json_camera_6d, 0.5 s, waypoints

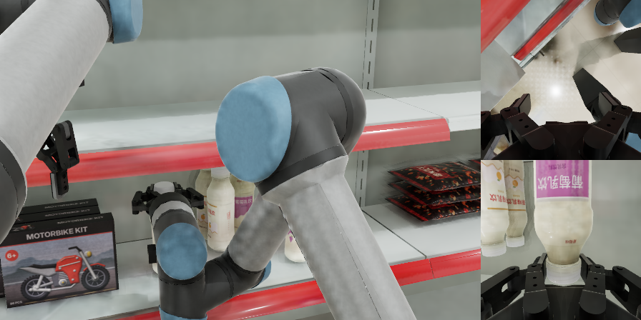R -150 60 1181, -22 -29 93, -98 6 -21, 37. L -283 39 812, 1 95 31, 93 10 -35, 85. Camera 610, 0 -95 -32
{"right": {"position": [-0.150, 0.060, 1.181], "rotation": [-0.001, 0.954, 0.300, -0.976, 0.064, -0.209], "gripper": 0.037}, "left": {"position": [-0.283, 0.039, 0.812], "rotation": [0.363, -0.289, 0.886, 0.932, 0.102, -0.348], "gripper": 0.085}}

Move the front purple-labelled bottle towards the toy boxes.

{"right": {"position": [-0.151, 0.062, 1.181], "rotation": [0.007, 0.953, 0.303, -0.976, 0.073, -0.206], "gripper": 0.068}, "left": {"position": [-0.283, 0.039, 0.812], "rotation": [0.363, -0.289, 0.886, 0.932, 0.102, -0.348], "gripper": 0.085}}
